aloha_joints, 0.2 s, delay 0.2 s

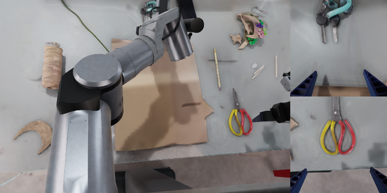R joints -44 -105 49 -135 -92 69 -42, 214 -334 143, 0 0 -100, 0 -100 0, 102. L joints -74 18 -64 -54 37 59 31, 574 15 37, 57 -4 -82, -8 -100 0, 79. Camera 154 199 700, 23 -20 -95, -4 -98 20
[-1.286, 0.310, -1.123, -0.944, 0.654, 1.028, 0.546, 0.76, -0.760, -1.841, 0.851, -2.361, -1.602, 1.202, -0.737, 0.99]

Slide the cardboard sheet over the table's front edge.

[-1.279, 0.303, -1.127, -0.927, 0.651, 1.017, 0.548, 0.77, -0.760, -1.841, 0.851, -2.361, -1.602, 1.202, -0.737, 1.00]
